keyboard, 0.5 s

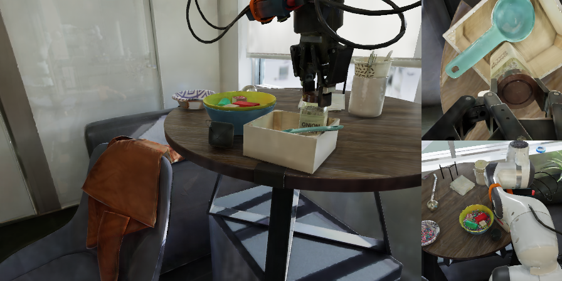R 187 111 464, 10 99 2, -22 0 97, 46. Camera 215, -2 37 93, 100 5 0

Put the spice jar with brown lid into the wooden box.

> s1 x41
